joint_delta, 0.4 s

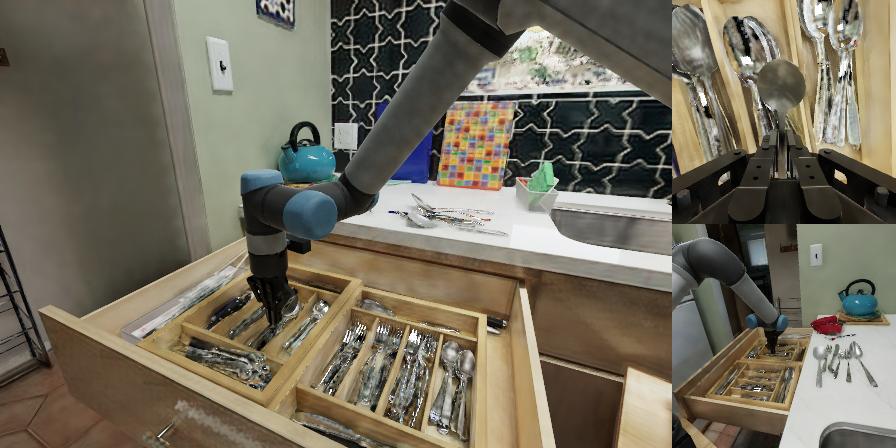R joints -178 -35 86 -140 -90 82, 687 159 -134, -1 0 -100, -99 -17 1, 6. Camera 207 454 261, 66 -67 -33, -71 -70 0

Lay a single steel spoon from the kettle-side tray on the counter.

R463379509610504462494
